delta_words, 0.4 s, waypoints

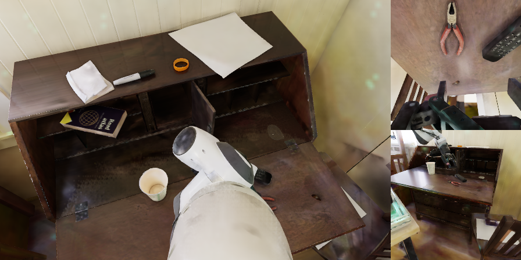R 178 720 290, 59 80 5, -11 2 99, 78. Camera 837, 0 83 56, 100 0 0

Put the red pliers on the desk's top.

R right 27 down 59 near 27 tipaway 3 cw 3 close 1
